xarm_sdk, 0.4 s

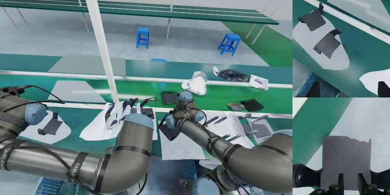R 448 -167 126, 0 1 -100, -75 -66 -1, 24. L 264 641 431, 40 27 -88, 54 -84 -1, 87. Camera -75 58 982, 67 1 -74, 4 -100 3
right.set_servo_cartesian([448.4, -167.1, 125.9, -179.3, 0.5, -48.7])
right.set_gripper_position(234)
left.set_servo_cartesian([263.8, 640.5, 430.9, -179.2, -28.9, 32.3])
left.set_gripper_position(848)

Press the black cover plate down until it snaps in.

right.set_servo_cartesian([448.9, -163.8, 128.3, -180.5, 0.1, -51.1])
left.set_servo_cartesian([263.9, 640.3, 430.8, -179.2, -29.0, 32.3])
